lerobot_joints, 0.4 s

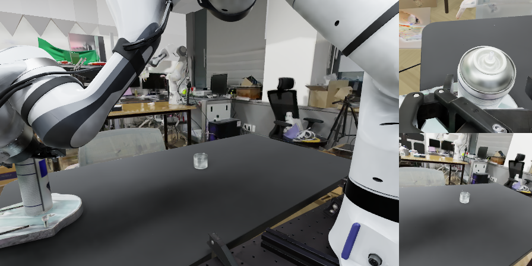R joints 30 46 36 -97 -98 116 -58, 514 555 161, 81 -6 -58, -7 -100 0, 88. Camera -125 439 358, 84 -48 -24, -49 -87 0
{"j1.pos": 29.5, "j2.pos": 45.9, "j3.pos": 35.6, "j4.pos": -96.6, "j5.pos": -97.7, "j6.pos": 116.3, "j7.pos": -58.0, "grip.pos": 100}

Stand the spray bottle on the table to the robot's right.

{"j1.pos": 29.6, "j2.pos": 46.5, "j3.pos": 35.1, "j4.pos": -95.7, "j5.pos": -98.9, "j6.pos": 118.2, "j7.pos": -59.0, "grip.pos": 40}
